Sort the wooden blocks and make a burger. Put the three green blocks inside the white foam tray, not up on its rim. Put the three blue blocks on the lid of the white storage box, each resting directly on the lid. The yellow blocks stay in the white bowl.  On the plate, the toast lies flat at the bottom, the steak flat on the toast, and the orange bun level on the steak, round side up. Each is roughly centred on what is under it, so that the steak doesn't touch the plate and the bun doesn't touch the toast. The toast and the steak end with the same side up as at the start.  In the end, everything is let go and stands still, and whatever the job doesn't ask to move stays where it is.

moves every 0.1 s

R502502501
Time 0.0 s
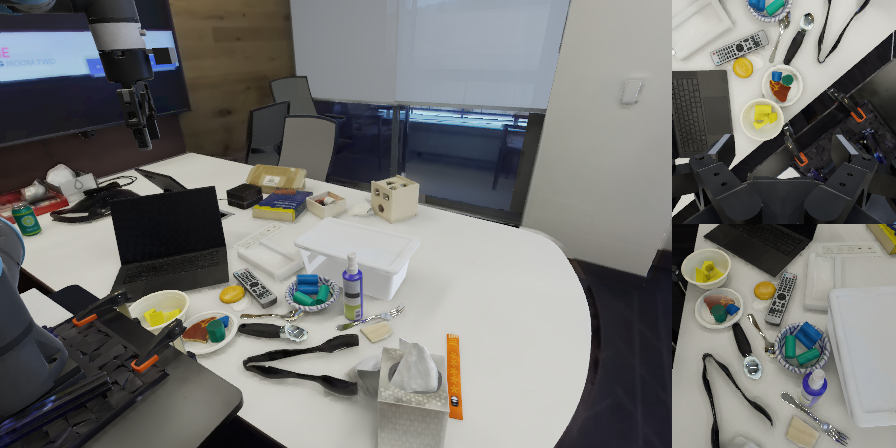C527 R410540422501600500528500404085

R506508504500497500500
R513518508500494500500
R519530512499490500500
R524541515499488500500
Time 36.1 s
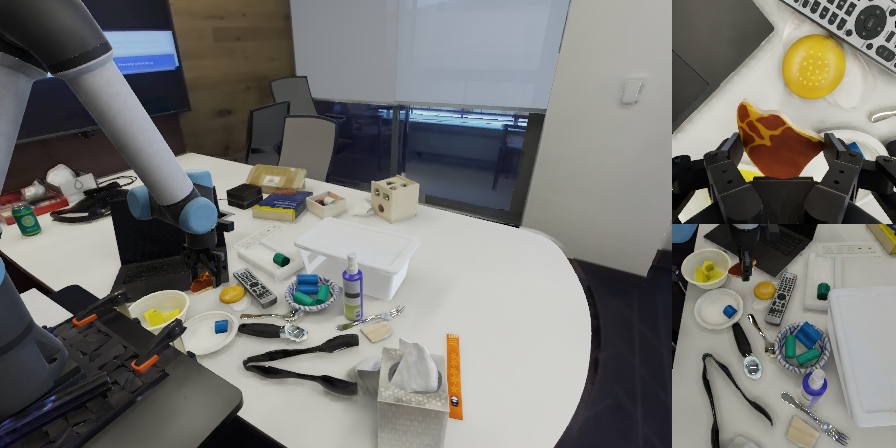C527 R405644453492599486591501459070

R501516500
R500515500
R500510500
R500509501
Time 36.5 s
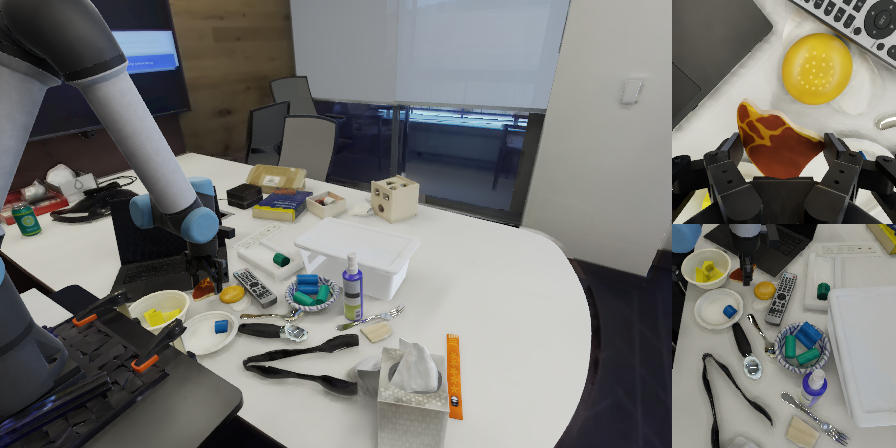C527 R405648453492599486591502459070

R501510501
R501511501
R501509500
R500508501
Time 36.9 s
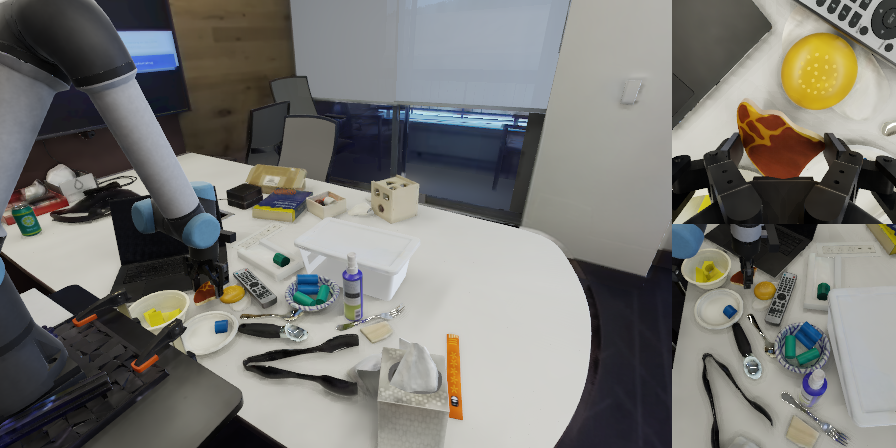C527 R405652453492599486591502459070

R500509501
R500508501
R501507500
R501506501
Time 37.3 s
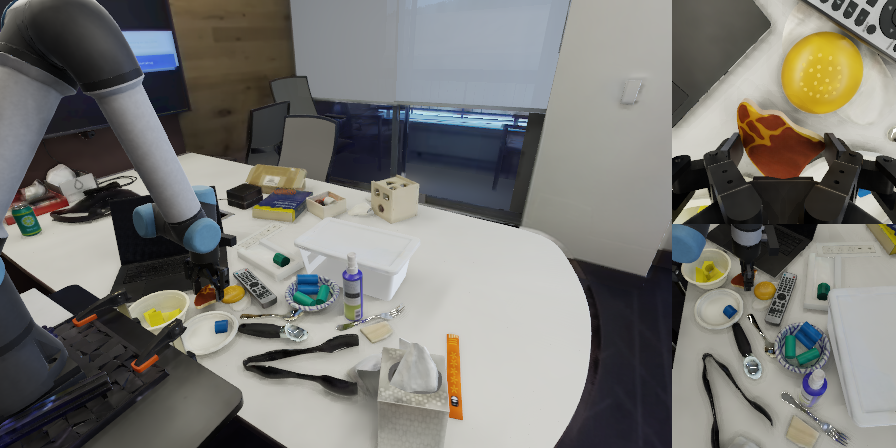C527 R405654453492599486591502459070

R501506501
R501505501
R501504501
R501504501
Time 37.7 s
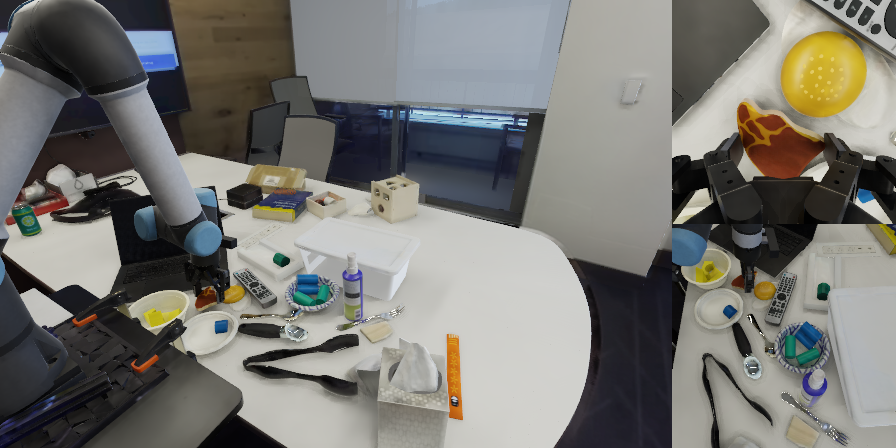C527 R405656453492599486591502459070

R501504501
R500504501
R500503501
R501503501
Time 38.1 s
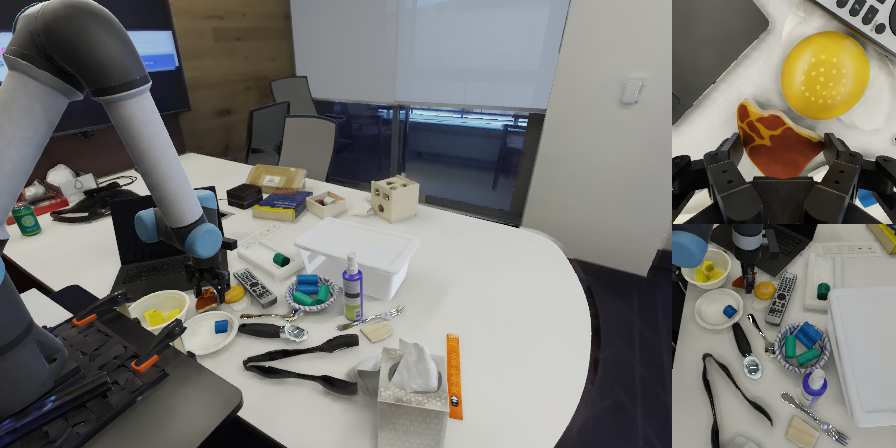C527 R405657453492599486591502459070

R501503501
R501503501
R500503501
R501503501
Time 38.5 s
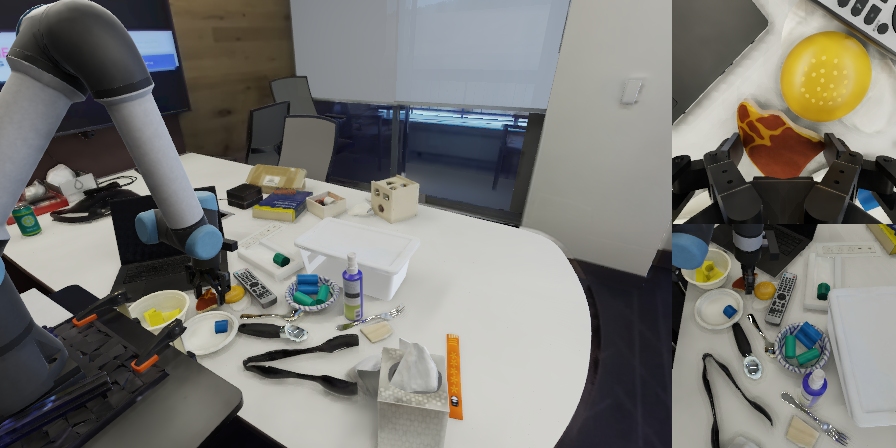C527 R405658453492599486591502459070

R501503501
R501503501
R500503500
R500503500
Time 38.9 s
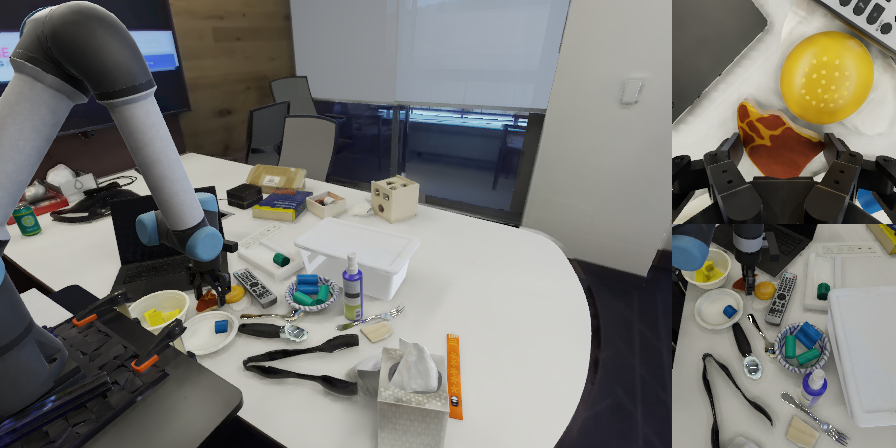C527 R405659453492599486591502459070

hold
hold
hold
hold
R501500501500501499514
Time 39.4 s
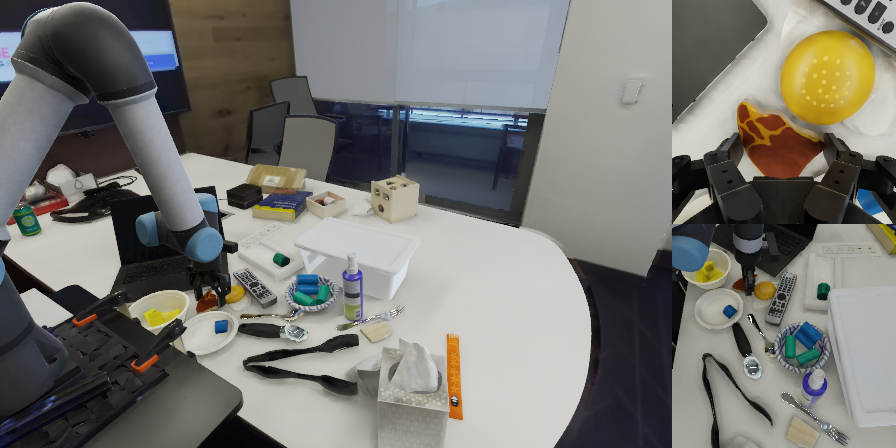C527 R405660453492599486591502459070

R501500501500501500510
R500500501500500500510
R500500500500500500506
hold
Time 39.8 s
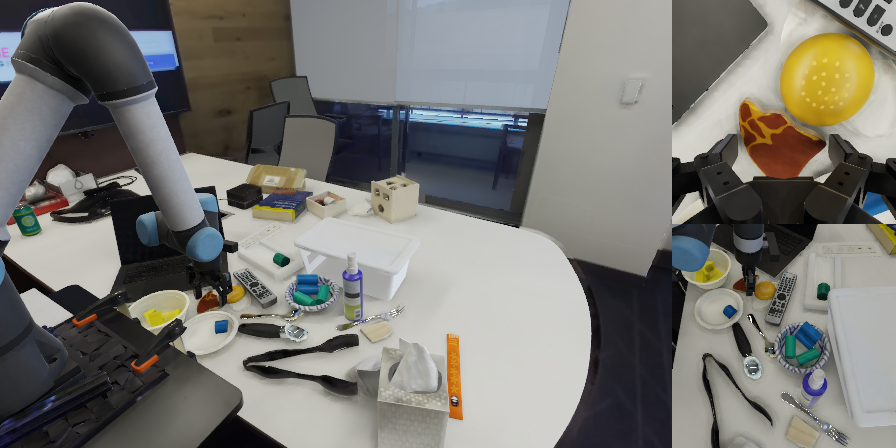C527 R405660453492599486591501459080

hold
hold
hold
R500491500
R500474500
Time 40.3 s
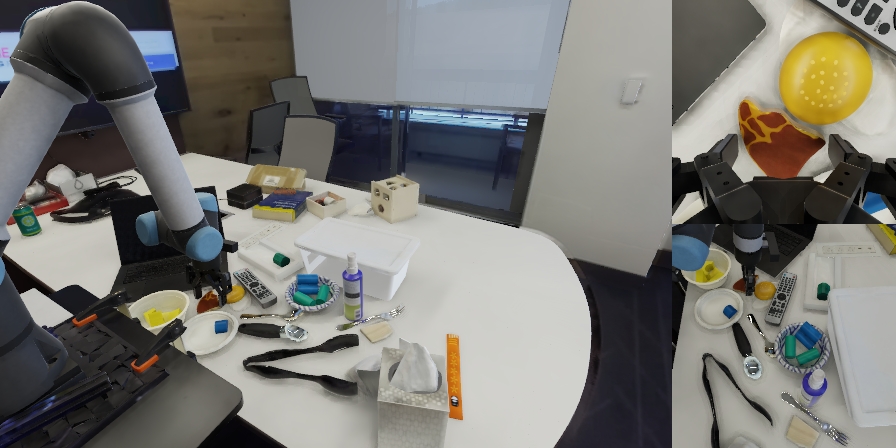C527 R405658453492599486591501459080

R500467500
R500477500
R500492500
hold
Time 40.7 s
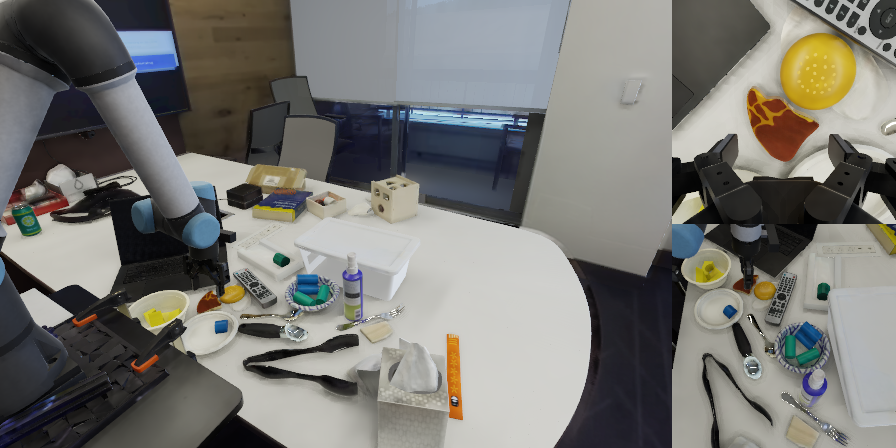C527 R405651453492599486591501459080

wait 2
R503497500501498500500
R512492497504492499500
R523485494507485498500
R532480491510480497500
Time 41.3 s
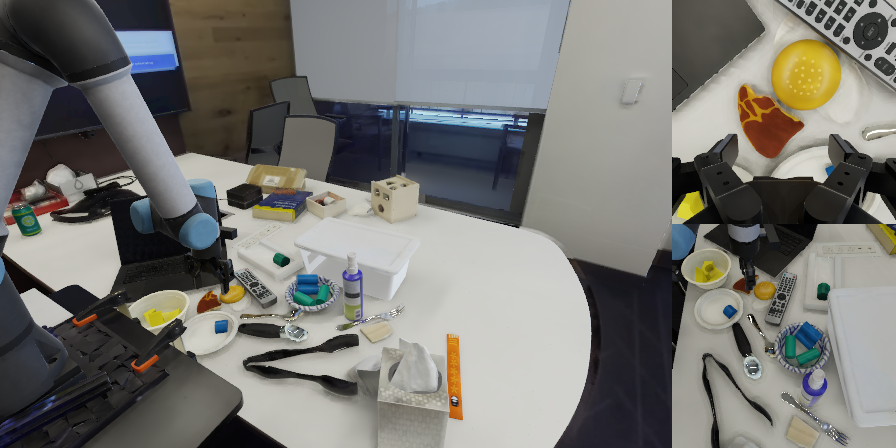C527 R410648451495599491595502470080

R534478489510479496500
R530480489508482496500
R520486492505488496500
R510493497503494498500
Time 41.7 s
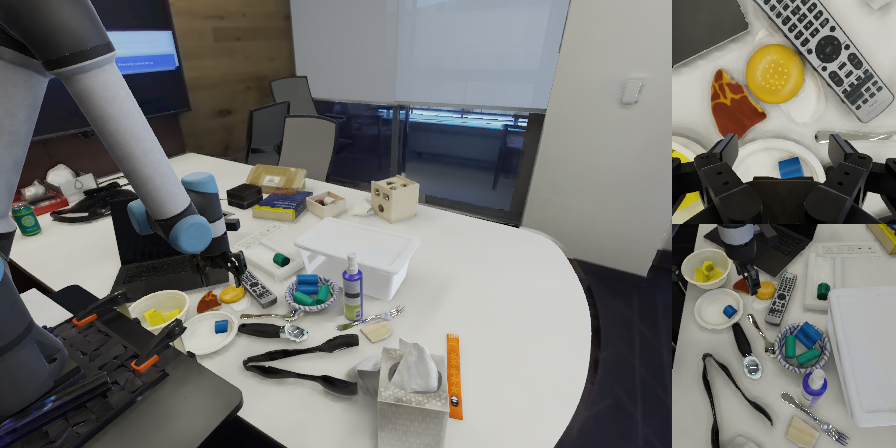C527 R419642447501600499599499490080

R503498499
hold
hold
hold
R502501498
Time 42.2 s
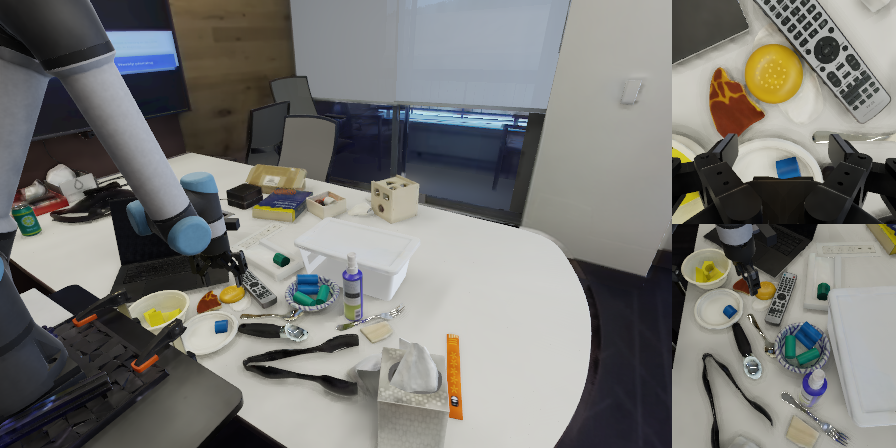C527 R419642447501600500600499491080

R503507490502496500500
R504513479504492499500
R504518469505488499500
R502517464506487498500
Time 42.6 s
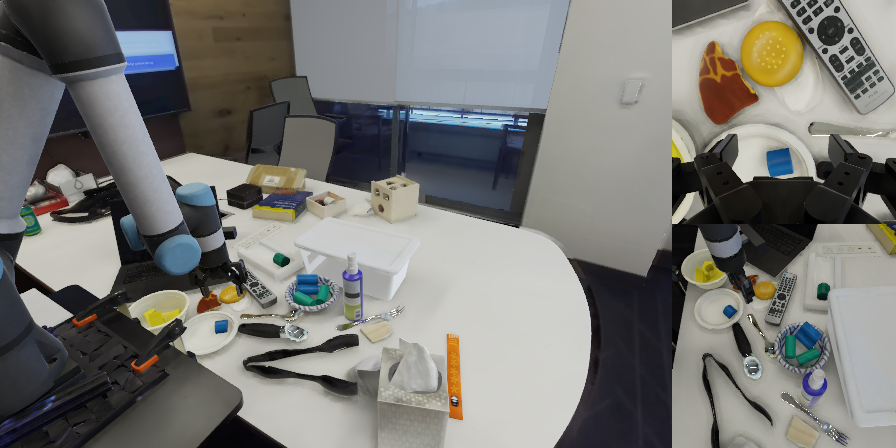C527 R421646439503600505600497501080

R499514463506487498500
R497509466505488497500
R496506473504490497500
R497503483502493498500
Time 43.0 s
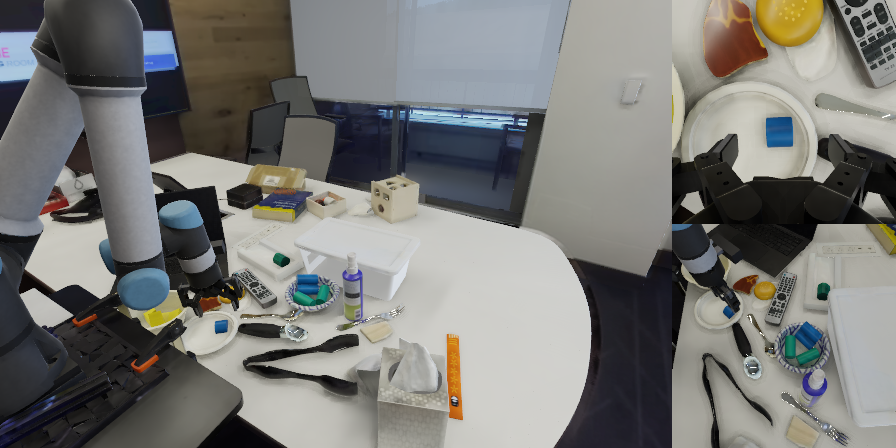C527 R420648428505599512599493515080

R498502492501497500500
R499501498
hold
hold
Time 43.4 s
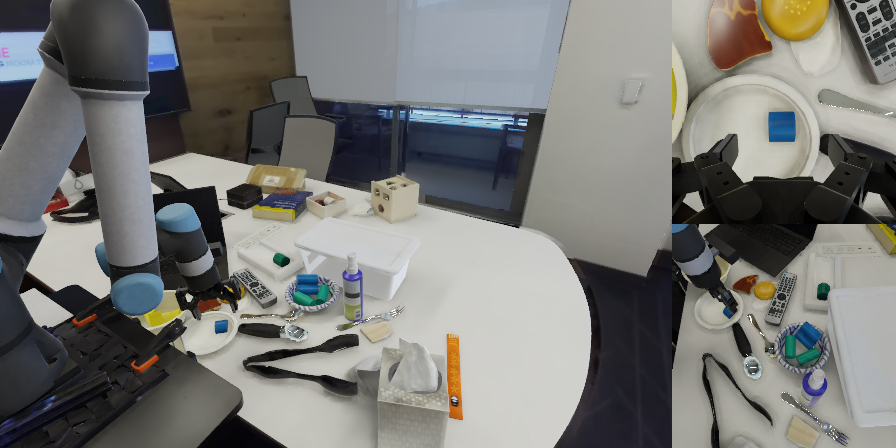C527 R420649427505599513598493517080

hold
hold
R499504500500499501460
R500506500500499502460
R500507501499499502461
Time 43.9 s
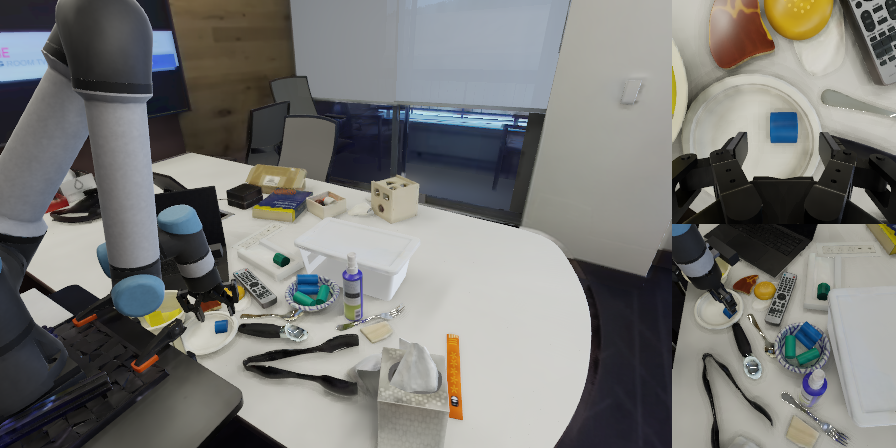C527 R419650427504599513598494518056

R501506501499499502476
R500504501499499501492
R501504501
R501504501
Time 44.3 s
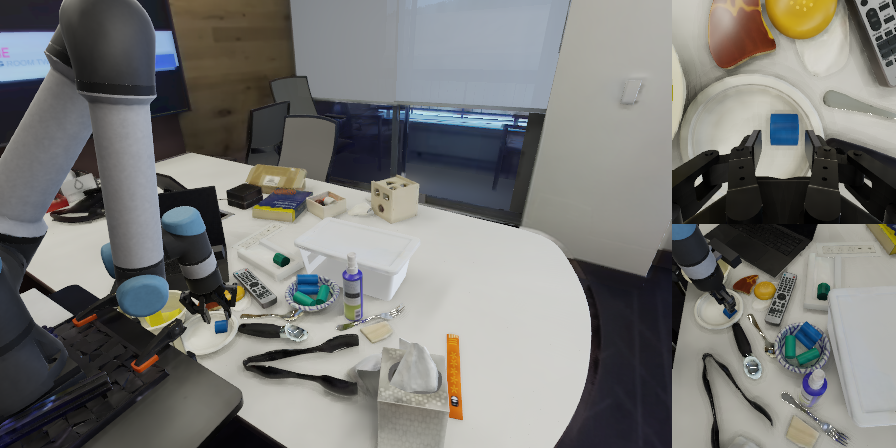C527 R420651427502599512598496519040

R501505501
R500505501
R501504501
R501504501
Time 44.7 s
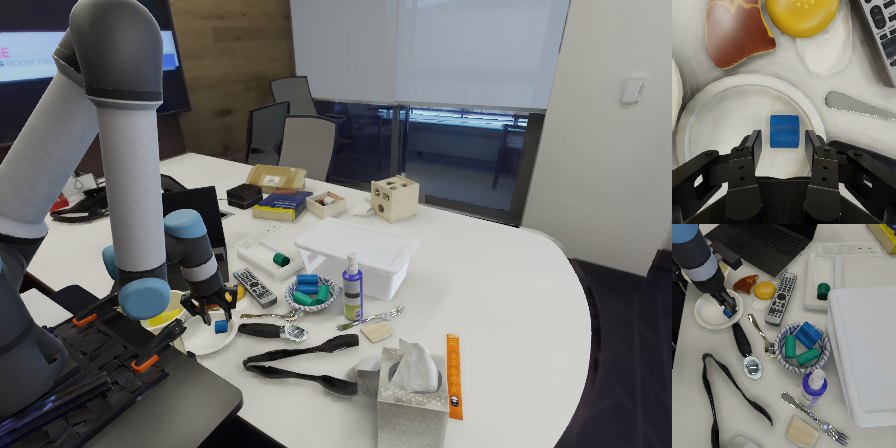C527 R419653428502599512598496519040

R501503501
R501503501
R501503501
R501503501
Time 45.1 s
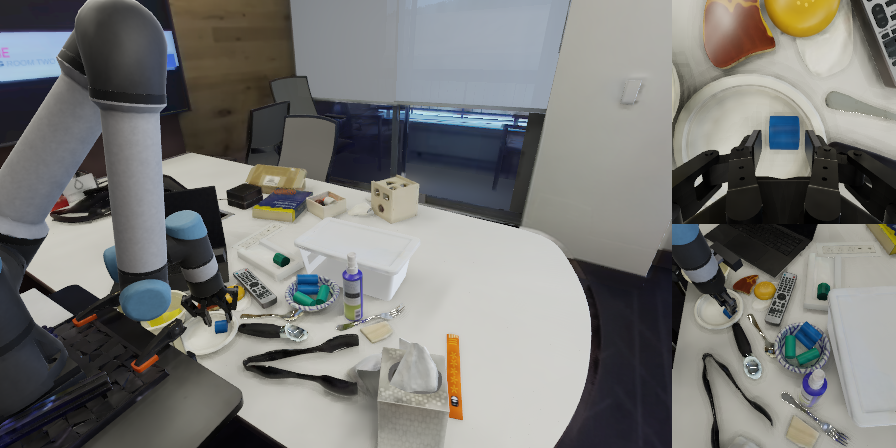C527 R420654428502599512598496519040

R501503501
R501503501
R501503501
R501503501
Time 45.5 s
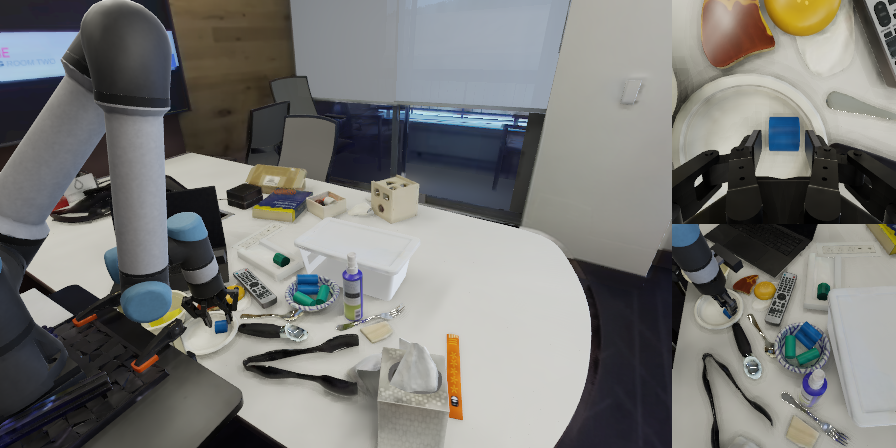C527 R420655428502599512598496519040

R501503501
R500503501
R500502501
hold
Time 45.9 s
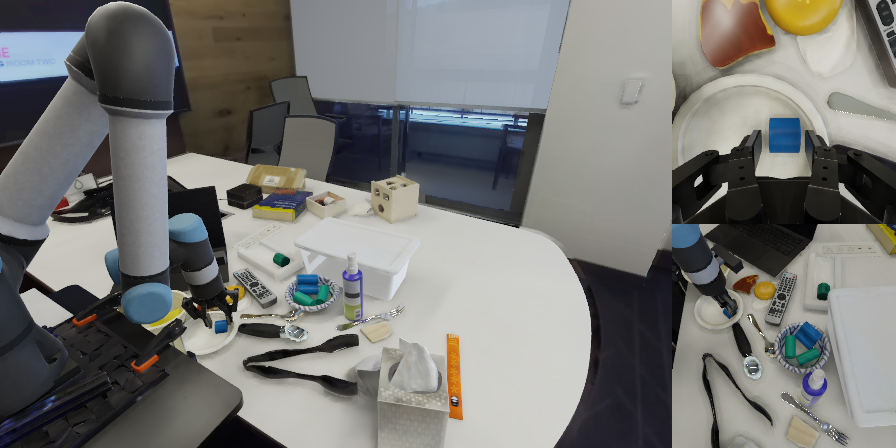C527 R420655428502599512598496519040

hold
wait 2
R501500500500500500460
R500500500500500500460
R500500500500500500461
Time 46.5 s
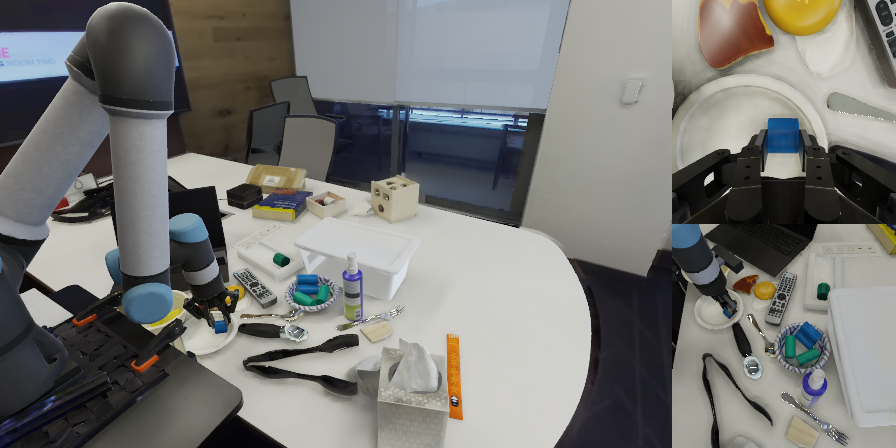C527 R420656428502599512598496519027

R500499500500500500473
R500500500500500500473
R500500500500500500473
hold
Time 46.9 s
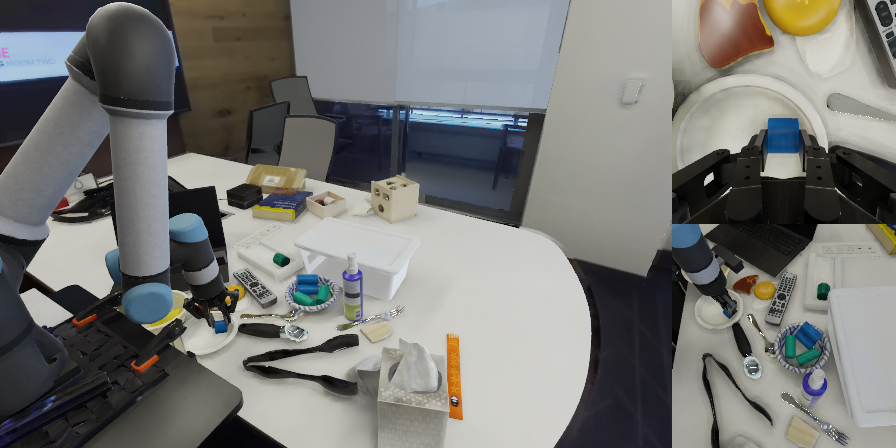C527 R420656428502599512598496519027

hold
hold
R501496500
R504487500
R506474501
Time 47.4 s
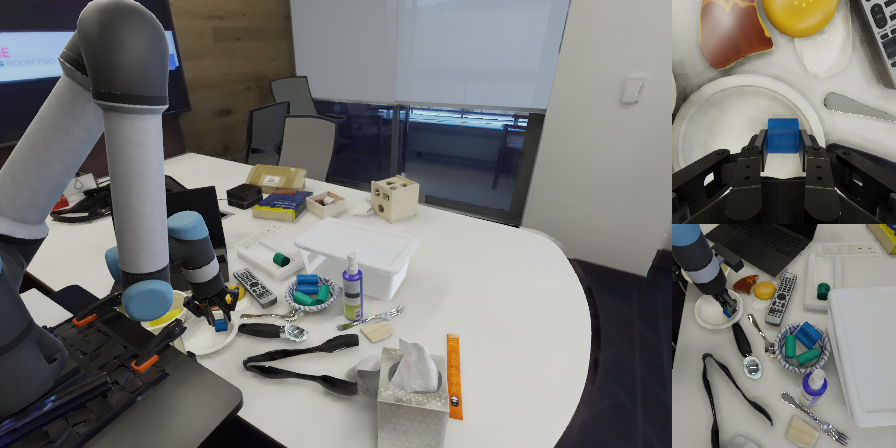C527 R420654428502599512598496519027

R508462501
R507452499
R505446496
R500444494
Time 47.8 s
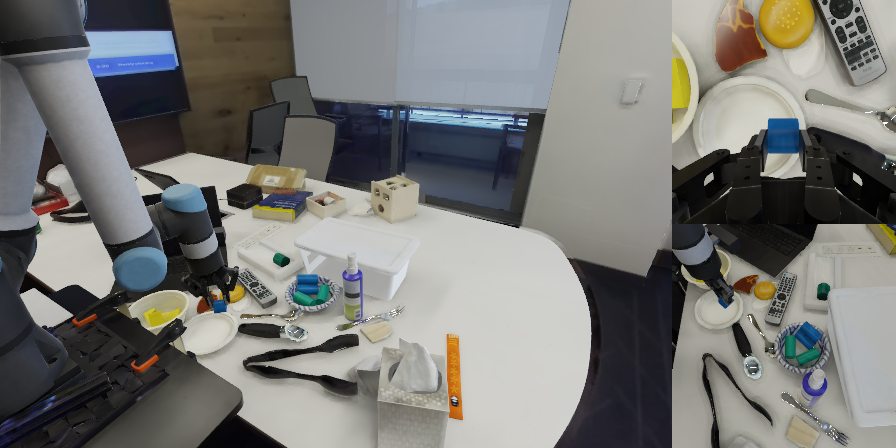C527 R422636427502599512598496519027

R496447492
R493451491
R491459490
R491469491
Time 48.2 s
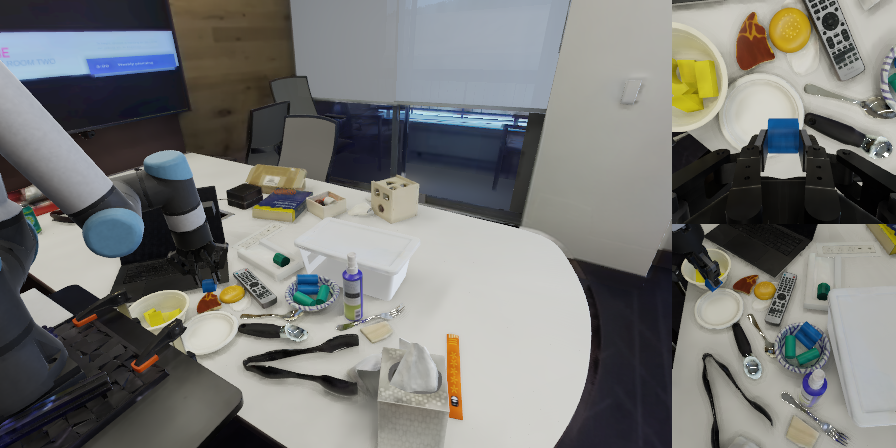C527 R420619424502599512598496519027

R494481494
R497491497
R499498499
hold
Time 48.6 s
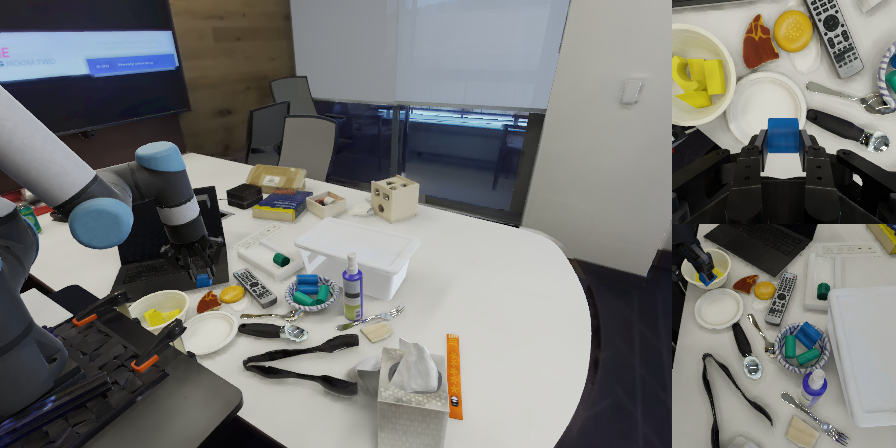C527 R419616423502599512598496519027

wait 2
R503499502
R511498508500499500490
R524497516499497500490
R536496525499496500490
R546495533498495500490
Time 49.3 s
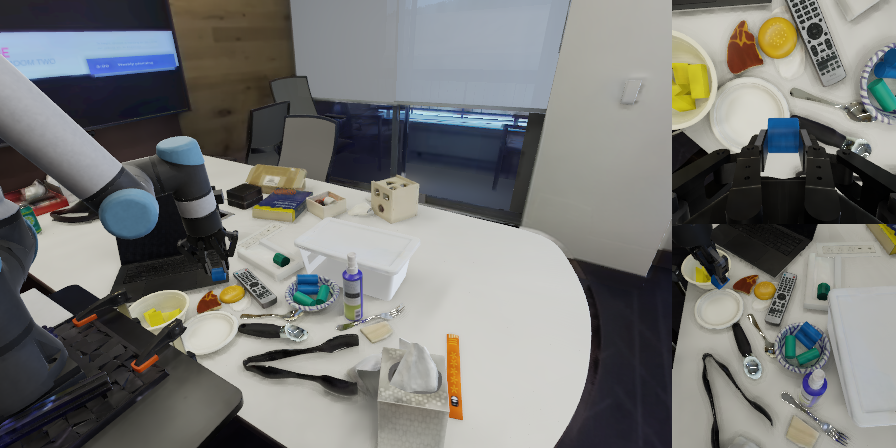C527 R428615429502599511598496522027

R554495541498494500490
R559497547497492500490
R563499553497492500490
R563501557496492500490
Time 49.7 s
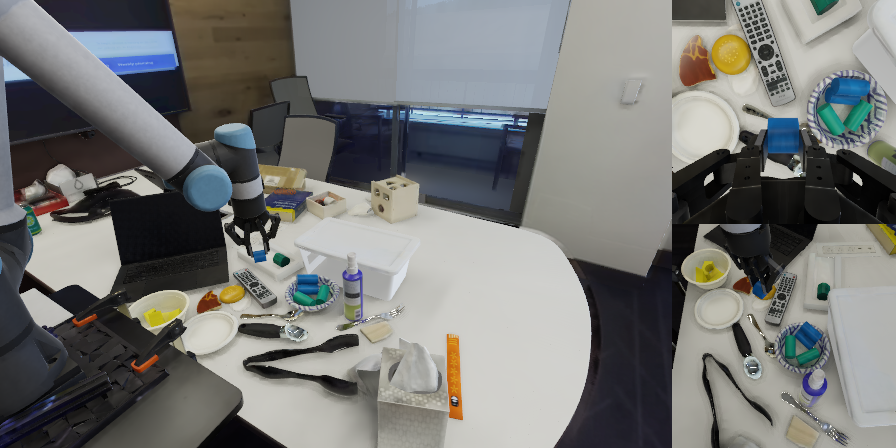C527 R450613446501600508595497531027

R561503560496492500490
R558506561497491500490
R553509560497491500490
R548511558497491500490
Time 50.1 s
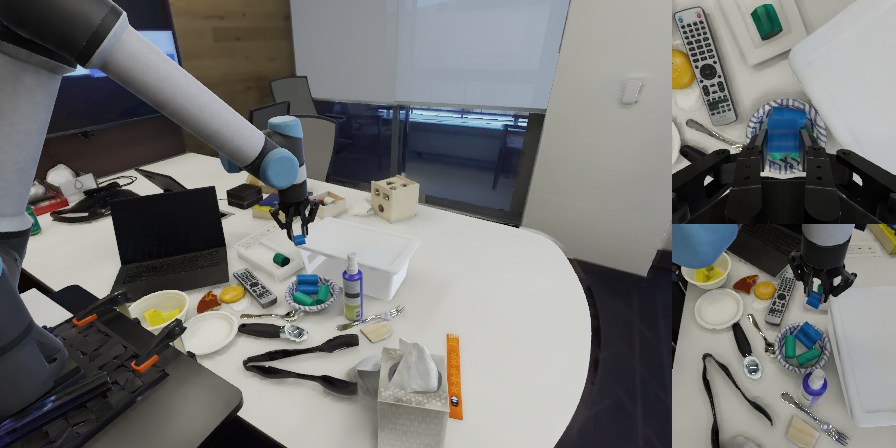C527 R470615465500600504592498539027

R541513555497492500490
R535514550497493500490
R528513543497494500490
R520512535498495500490
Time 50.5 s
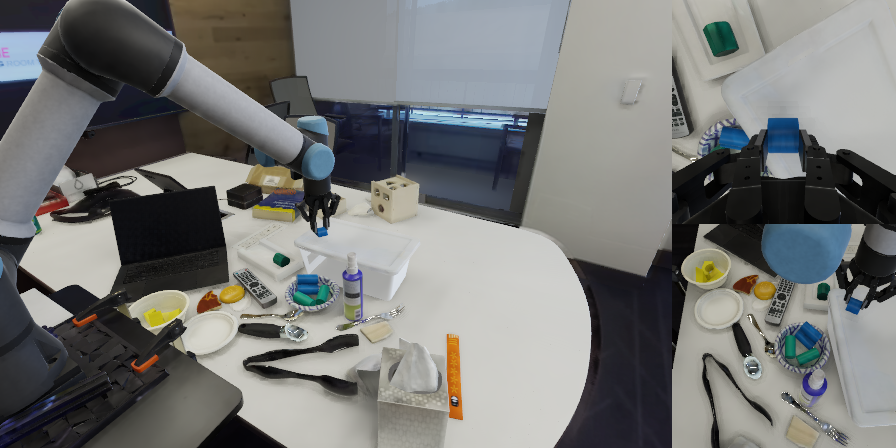C527 R485620484500600500588500548027

R514510526499496500490
R507507516
R503503507
R500502502
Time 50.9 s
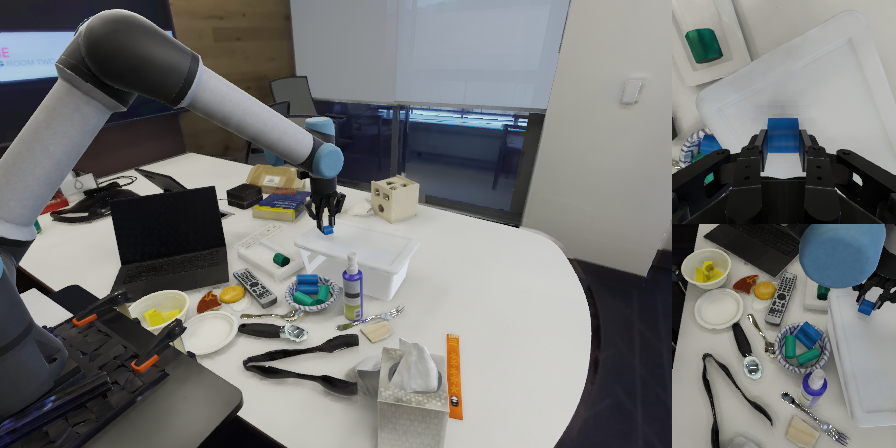C527 R488621490500600500586500550027

R499502501
R499502501
R499502501
hold
hold
